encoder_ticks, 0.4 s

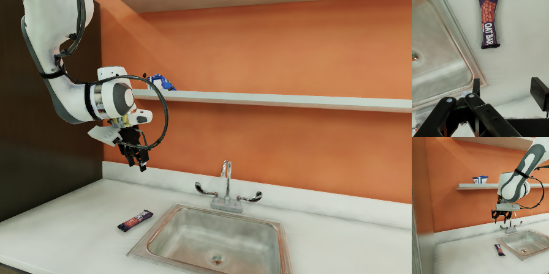R joints -24 -1 33 -142 -16 159 40, 539 79 226, 31 -5 -95, 33 94 6, 63. Camera -76 -352 454, 95 28 -15, 29 -96 5
1771,2041,2422,427,1867,3862,2508,63

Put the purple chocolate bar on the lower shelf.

1790,2146,2368,423,1437,3943,2859,64
